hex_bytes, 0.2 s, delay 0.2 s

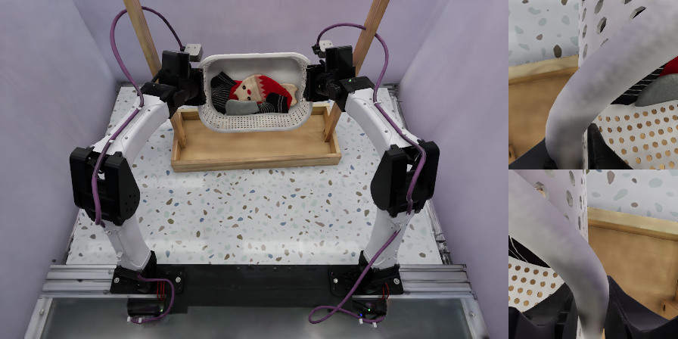R 174 662 642, -26 61 75, 96 10 24, 13. L -162 659 625, 18 60 78, 98 -10 -15, 14. Camera 859, 0 88 48, 100 0 0

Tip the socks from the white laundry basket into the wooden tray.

7C481281C7DF9827ABFFF7BC7EF81D828985857FFF
